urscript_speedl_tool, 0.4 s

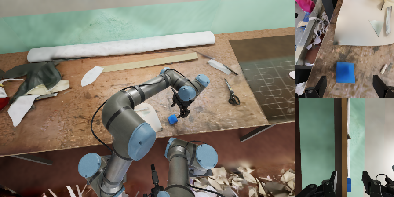R 9 1037 122, -21 -2 98, 0 -100 -2, 53. L 165 930 446, -39 90 -17, -38 1 93, 86. Camera 1039, -2 86 51, 100 2 0

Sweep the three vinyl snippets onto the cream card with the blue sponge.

speedl(in_tool([0.000, 0.000, 0.000, 0.00, 0.00, 0.00]), a=5) # right
rq_move(102) # right
speedl(in_tool([0.019, 0.007, -0.047, 0.00, 0.00, 0.00]), a=5) # left
rq_move(1) # left
